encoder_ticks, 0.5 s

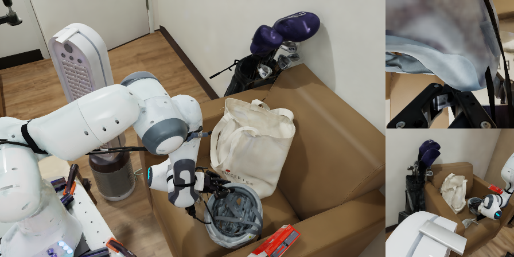R joints -13 73 11 -104 -160 118 157, 615 -71 -94, 80 -37 -48, 34 93 -15, 39. Camera 35 -584 1050, 42 54 -73, 79 -61 0
1897,2884,2176,859,230,3393,3833,39

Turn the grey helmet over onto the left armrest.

1884,2887,2187,859,232,3385,3810,0
